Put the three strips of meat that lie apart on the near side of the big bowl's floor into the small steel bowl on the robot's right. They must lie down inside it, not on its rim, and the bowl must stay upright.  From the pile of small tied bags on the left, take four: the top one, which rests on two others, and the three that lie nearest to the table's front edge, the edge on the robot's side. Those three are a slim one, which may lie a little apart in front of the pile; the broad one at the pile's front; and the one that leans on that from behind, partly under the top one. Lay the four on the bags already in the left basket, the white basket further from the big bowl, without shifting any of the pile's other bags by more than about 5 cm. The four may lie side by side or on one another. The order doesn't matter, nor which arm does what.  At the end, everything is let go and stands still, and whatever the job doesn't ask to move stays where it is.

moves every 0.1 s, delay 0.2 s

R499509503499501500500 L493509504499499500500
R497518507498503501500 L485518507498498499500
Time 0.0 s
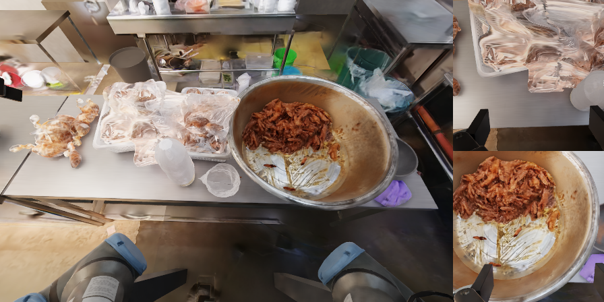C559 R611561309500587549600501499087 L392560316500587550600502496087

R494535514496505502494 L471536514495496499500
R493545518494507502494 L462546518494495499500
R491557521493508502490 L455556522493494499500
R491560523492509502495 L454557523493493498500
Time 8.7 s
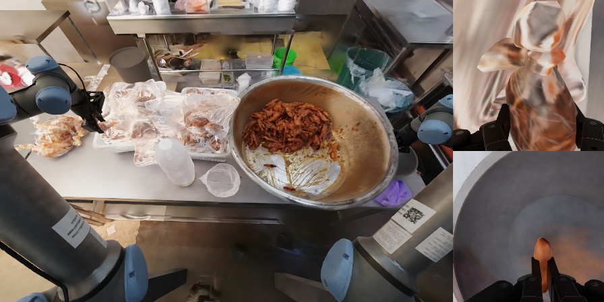C559 R696698364500600500487500401008 L355665378500600500514500401053

R501514501 L500513500
R501509501500500500522 L500508500500500500519
R501504500500500500522 L500504500500500500519
R501501501500500500522 L500501500500500500519
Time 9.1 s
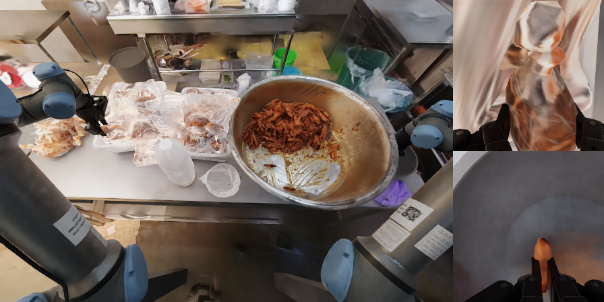C559 R696703364500600500487500401012 L355669378500600500514500401056

R501500500500500500512 L500501499500500500512
hold
hold
hold
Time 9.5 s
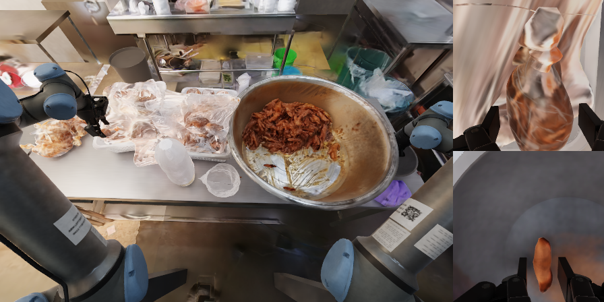C559 R696703364500600500487500401029 L355669378500600500514500401071

hold
R500488500 L500493500
R500476500 L500487500
R500452500 L498475501
R500439500 L496468502
R500426501 L489462503500501501500
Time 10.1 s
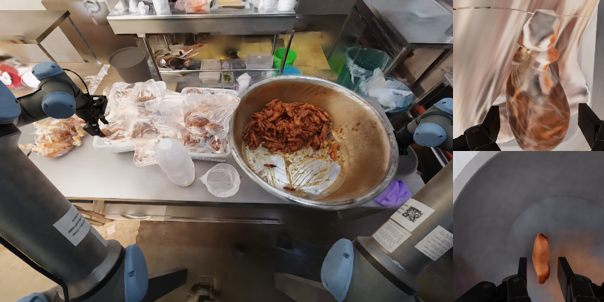C559 R696693364500600499487499401029 L355664378500600500514500401071

R500424501 L484462503500502502500
R500420501 L471464505501504503500
R499420501 L463466507502506504500
R486426496 L456470509502507504494
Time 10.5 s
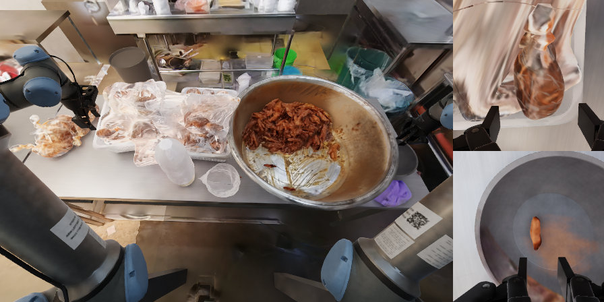C559 R696669364499600499487499401029 L350653379499600500512500401071

R473432491 L455472509502507505494
R450455483501501500500 L452478509501506505492
R437474478501502500500 L451483508501507505500
R426492475500503500504 L449489509501507504495
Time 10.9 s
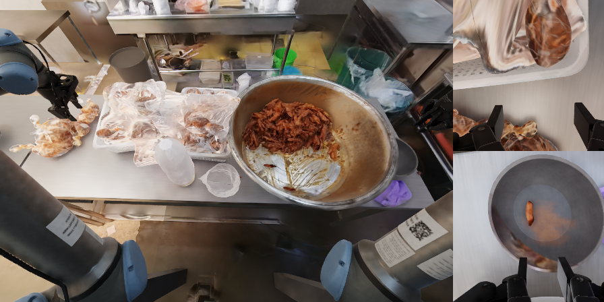C559 R688644361500600500487500401029 L334642382493600503503503400065

R426496475 L449493508501507504500
R427500475500502500505 L448501508501507504495
R427500474501502500500 L449505508501507505500
R427504475501503500500 L448510509502507505495
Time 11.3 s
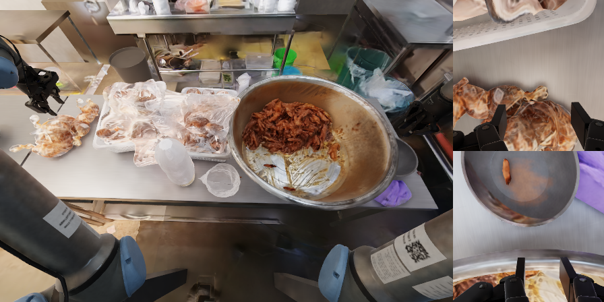C559 R661642351500600499484499401033 L315639385488599505494505400060

R427507475 L449512509501506504500
R429516476500502500500 L449513508501506504495
R430521475500502500500 L449513508501507504500
R431528476 L449513508501507505495
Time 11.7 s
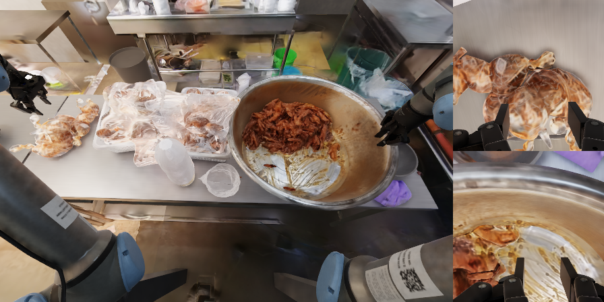C559 R635645342500600500481500402034 L296643389483598508486506401055

R433531476500502500500 L449513508501507504500
R434533477500502500500 L450513509501506504495
R434533476500503500500 L448513508502507504500
R433532476 L450516509502507504495
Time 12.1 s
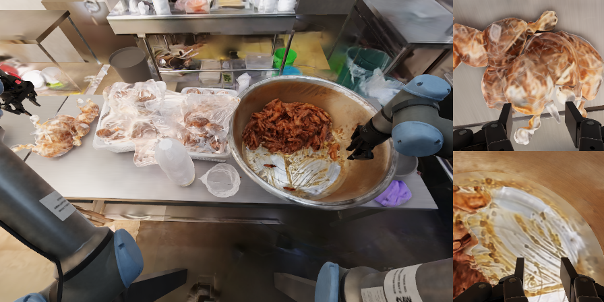C559 R607658332500600500478500402034 L275648392478597512476507403048

R433533476500503500500 L451519509502507504500
R434535476500502500505 L458526510501505504500
R436537476500503500505 L463531509500504503500
R449545481500501500505 L474533507
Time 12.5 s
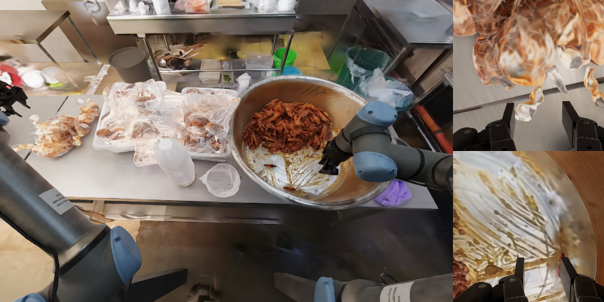C559 R586668324500600500475500403034 L260654395475595516468507405045

R462553486 L481532506
R481547493 L491525504
R491536496 L494519503
R498517499 L497509501
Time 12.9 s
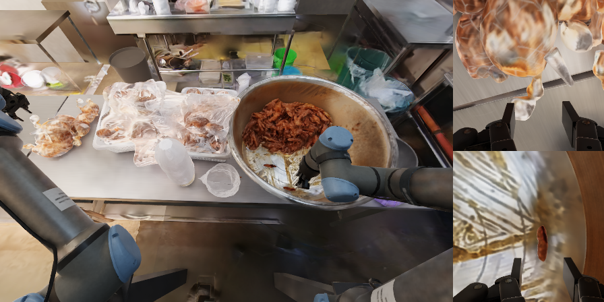C559 R571687319500600500474500403039 L252666398474595516467507406045

R499508498 L498505500
hold
hold
hold
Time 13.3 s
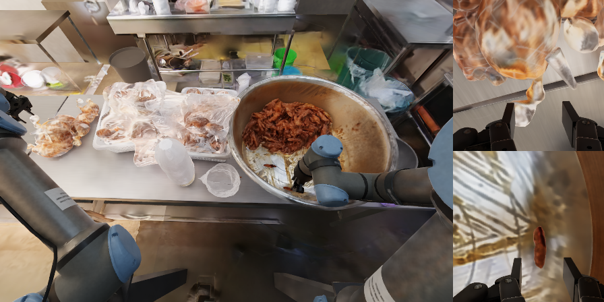C559 R571690318500600500474500403039 L251667398474595516467507406045

hold
R499508500498500500500 L496510502
R499517500496498501500 L492519504
R498523500494497501500 L488529507
R498522500495497501500 L487533507
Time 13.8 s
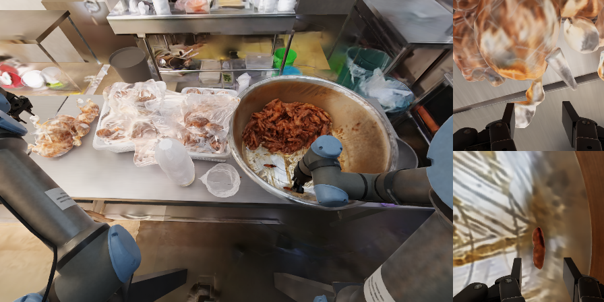C559 R570692318500600498474498403039 L250670398474595516467506406045

R499518500497499501500 L489534507
R499514500 L491532505
R500510500 L493526504
R500510500 L494521504
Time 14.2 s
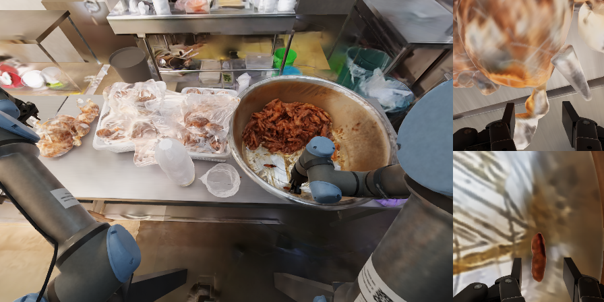C559 R570699318498600493477493403039 L246683401474595516467506406045

R500510501 L495516503
R499510500 L496515503
R499506501500500500460 L498509501500500500460
R499504500500500500460 L499505501500500500460
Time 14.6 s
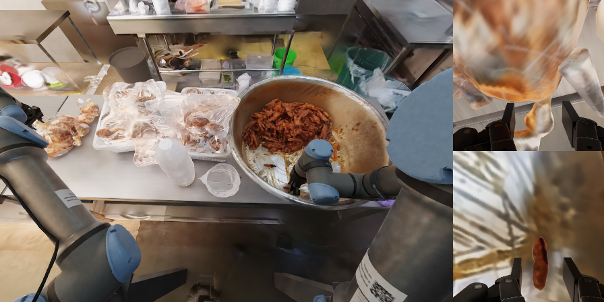C559 R570703318498600493477493403039 L244689402474595516467506406044

R500502500500500500461 L500501500500500500460
R500501500500500500476 L499498501501500500474
R500500500499500500491 L500500500500500500475
R500500500499500500492 L500499500500500500475
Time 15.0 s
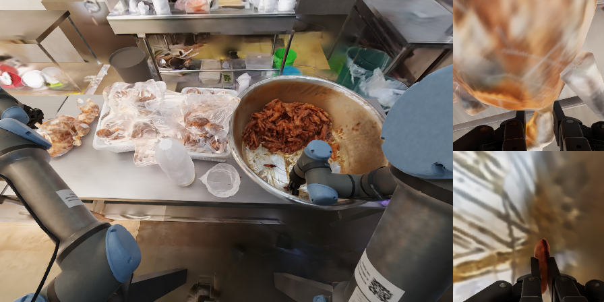C559 R570703318498600493477493403008 L244691402474595516467507406025

R500500501500500500492 L499497501500500500475
R500500501501500500492
hold
hold
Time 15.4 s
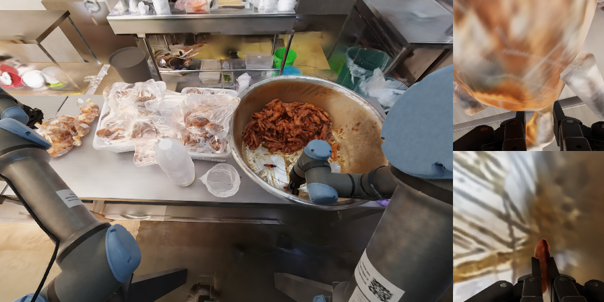C559 R570703318498600494477494403008 L244690402474595516467507406025

hold
R500489500 L500492500
R500476500 L500483499
R502455501 L501470499
